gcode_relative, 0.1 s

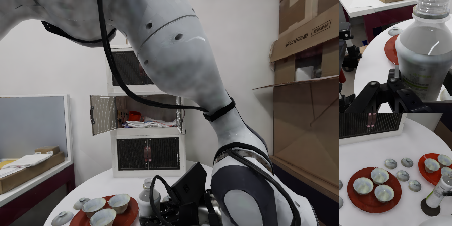R 353 -181 162, 13 94 -31, 99 -15 -3, 56. Camera 25 -382 459, 92 37 -6, 37 -93 -4

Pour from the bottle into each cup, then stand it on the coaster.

G91 G1 X0.3 Y-0.2 Z-3.5 A-0.2 B0.0 C0.1 S15.8
